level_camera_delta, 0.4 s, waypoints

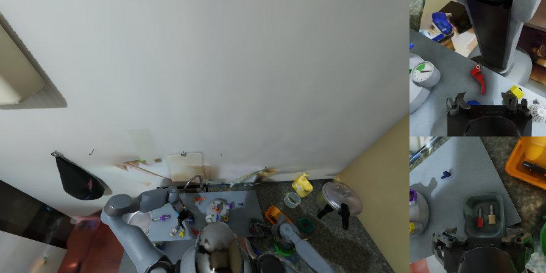R 358 1223 293, -31 92 26, 86 38 -35, 103. L -114 1244 326, 36 84 -40, -81 8 -58, 75. Camera 1313, 0 72 70, 100 1 0

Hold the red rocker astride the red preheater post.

R500500500500500500500 L511524486499501500445
